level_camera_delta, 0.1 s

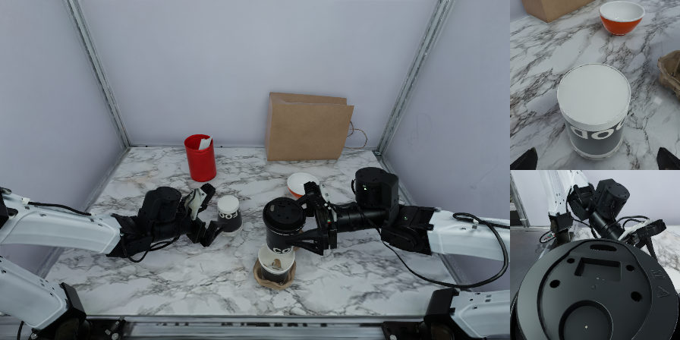R 80 428 327, -98 21 -1, 0 1 100, 76. L -112 551 448, 63 48 61, 69 0 -72, 92. Camera 646, 1 64 77, 100 -1 0

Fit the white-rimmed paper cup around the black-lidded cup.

R498518496500501499499 L500500500500500500501
